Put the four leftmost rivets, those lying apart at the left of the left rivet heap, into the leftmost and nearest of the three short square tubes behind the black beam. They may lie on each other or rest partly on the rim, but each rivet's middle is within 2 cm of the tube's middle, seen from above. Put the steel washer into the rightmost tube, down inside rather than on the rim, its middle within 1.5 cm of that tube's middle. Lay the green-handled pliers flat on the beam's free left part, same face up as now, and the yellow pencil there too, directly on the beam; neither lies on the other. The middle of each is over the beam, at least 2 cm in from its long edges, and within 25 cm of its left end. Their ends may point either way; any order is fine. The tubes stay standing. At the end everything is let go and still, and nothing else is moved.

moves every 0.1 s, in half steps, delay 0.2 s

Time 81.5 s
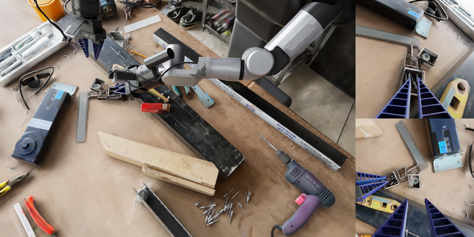C563 R419709418488590457408506538034e469650493 L437727398419558508488470595014e559677389

L560426527480538486500
L573462534476550482500
L581490530473554479500
L580496529473552479500
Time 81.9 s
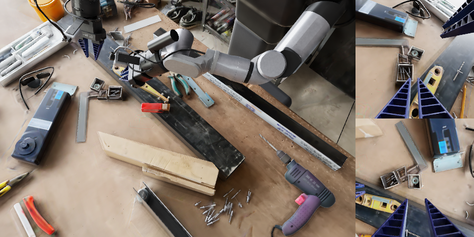C563 R419709418488590457408506538034e469650493 L449714403429567520511483598014e562669379

L580500526473552479540
L580500526473552479540
L580502526473552479530
L579504528473552479510
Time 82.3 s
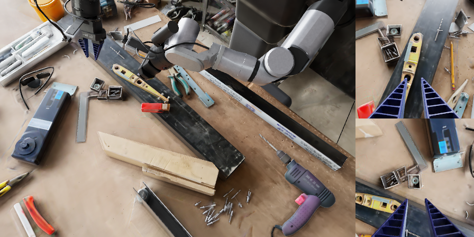C563 R419709418488590457408506538034e469650493 L467715409450582529547497588048e562663375

L576512525473552479500
L574518524474552478500e478490520
L570528525474550478500e477498525
L563530524474548481500
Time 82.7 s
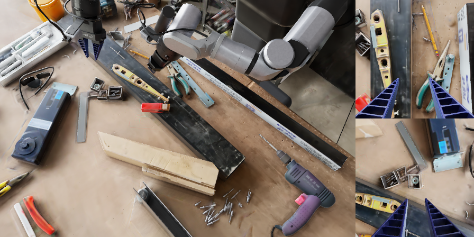C563 R419709418488590457408506538034e469650493 L484718414476593526577502564057e560658376

L548528516478538485500
L533522512486526489500
L514510505494514494500
L503502503
